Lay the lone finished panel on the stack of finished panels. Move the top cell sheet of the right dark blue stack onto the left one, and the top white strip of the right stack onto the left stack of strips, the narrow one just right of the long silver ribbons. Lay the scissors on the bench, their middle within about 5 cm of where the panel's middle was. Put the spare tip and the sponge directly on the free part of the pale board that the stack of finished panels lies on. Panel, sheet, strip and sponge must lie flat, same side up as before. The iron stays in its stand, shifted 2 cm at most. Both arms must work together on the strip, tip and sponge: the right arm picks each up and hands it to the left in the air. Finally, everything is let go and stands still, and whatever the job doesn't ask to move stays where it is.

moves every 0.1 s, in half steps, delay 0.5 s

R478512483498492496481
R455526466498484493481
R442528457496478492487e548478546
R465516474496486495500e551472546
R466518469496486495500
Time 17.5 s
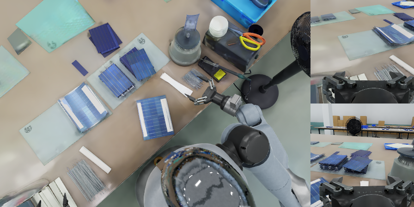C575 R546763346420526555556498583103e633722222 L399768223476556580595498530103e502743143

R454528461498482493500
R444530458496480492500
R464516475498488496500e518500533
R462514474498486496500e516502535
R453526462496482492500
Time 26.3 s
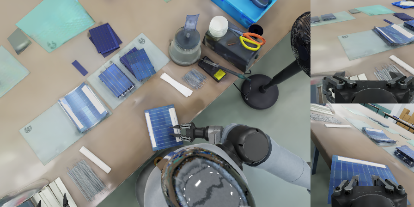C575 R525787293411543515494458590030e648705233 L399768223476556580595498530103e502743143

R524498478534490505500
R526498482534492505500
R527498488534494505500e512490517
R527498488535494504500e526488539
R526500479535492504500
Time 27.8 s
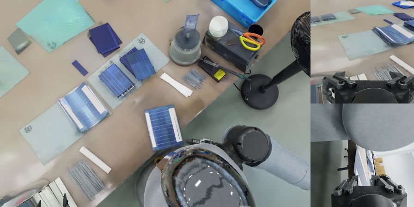C575 R545788280404513523491402517030e650700232 L399768223476556580595498530103e502743143

R506496499510498503500
R502498504
R496496505
R495494506
R495494506
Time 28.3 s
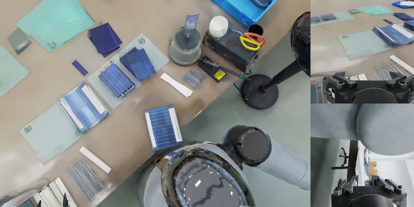C575 R548788279403509522492400504030e650701233 L399768223476556580595498530103e502743143

R496494505
R496496505
R498496503
hold
hold
hold
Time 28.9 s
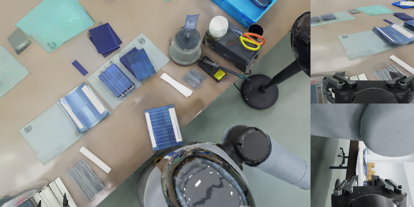C575 R548788279403508522492400503030e650702233 L399768223476556580595498530103e502743143

hold
R492522501502506507500
R484540501504512511500
R482544497503512510500
R480526500499506504500
R476512505
R475502506
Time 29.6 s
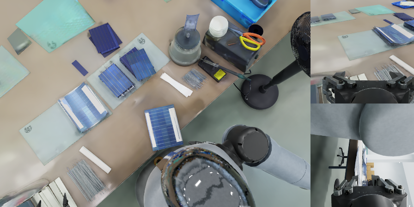C575 R547788280403506523495400502030e648704232 L399768223476556580595498530103e502743143

R476498505
R480498503
R483500502e500508510
R483500502e502508511
R483500502
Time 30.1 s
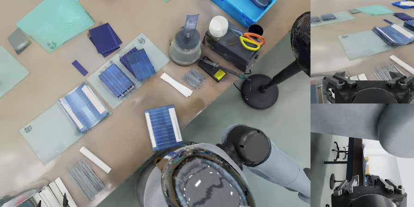C575 R542794281404502528498400501030e644713231 L399768223476556580595498530103e502743143

R486498502
R492498501
hold
hold
hold
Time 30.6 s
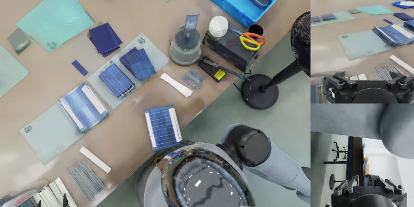C575 R538794282404502528499400501030e643715232 L399768223476556580595498530103e502743143

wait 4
R500500500502502501470
R500500500502502501470
R501502498500500500480
hold
hold
hold
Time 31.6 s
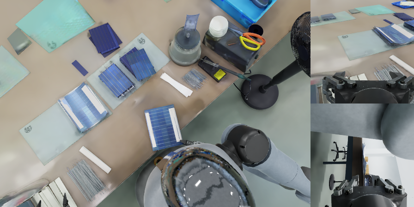C575 R537794282404501529499400501019e643715232 L399768223476556580595498530103e502743143

hold
hold
hold
hold
R500462500
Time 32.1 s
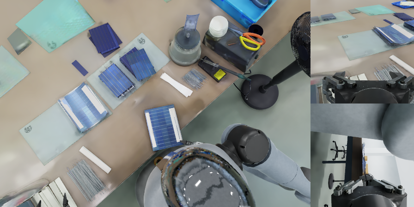C575 R537794282404501529499400501002e644714231 L399768223476556580595498530103e502743143

R500422500
R486410505500498500499
R472418511502494501499
R450448523500490503499
R437476528502488501499
R429488532502488501499
R427490530500488503499
R429490532502488501499e492552547
R429490532502488501499e490554550
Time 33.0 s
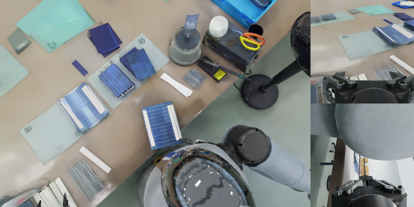C575 R531778284403502524498400501002e647708233 L399768223476556580595498530103e502743143

R454490518500492503499
R453492520500492503499
R442500521500488500499
R430494533502488501498
R454496521500492500499
